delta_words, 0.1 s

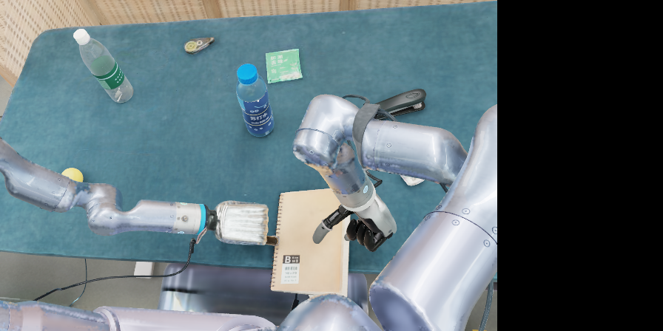R 35 758 227, -74 66 -9, 64 74 21, 82, tips -26 80 127, -36 155 133, -33 84 76, -47 88 63, -61 83 52. L -137 840 262, -10 99 1, 99 10 -13, 82, tips 4 83 130, 18 154 144, 24 80 83, 42 84 81, 55 82 65. Camera 858, -14 88 45, 99 16 0

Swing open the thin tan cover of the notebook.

R left 1 up 8 tipleft 3 close 1t500500500i500500500 L tipaway 0 close 2t500500500i500501500
